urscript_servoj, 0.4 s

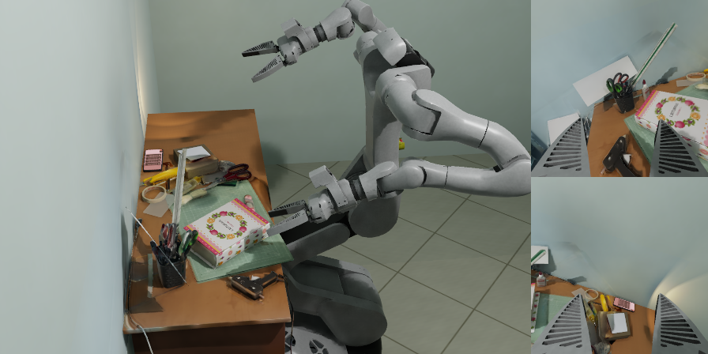R joints -130 -40 103 -166 120 -70 -24, 364 -324 407, 92 5 -40, 17 -95 27, 119. L joints 161 23 -14 -168 -7 27 12, 355 247 197, 92 -3 -39, -14 -95 -28, 119. Camera 510 1569 1261, -9 -82 -56, -99 10 0
servoj([-2.2708, -0.6951, 1.7970, -2.8984, 2.0985, -1.2192, -0.4165]) # right
rq_move(2) # right
servoj([2.8101, 0.4077, -0.2357, -2.9343, -0.1301, 0.4761, 0.2098]) # left
rq_move(2) # left

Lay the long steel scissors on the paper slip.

servoj([-2.2104, -0.7753, 1.4968, -2.7581, 1.8301, -1.1535, -0.2448]) # right
rq_move(3) # right
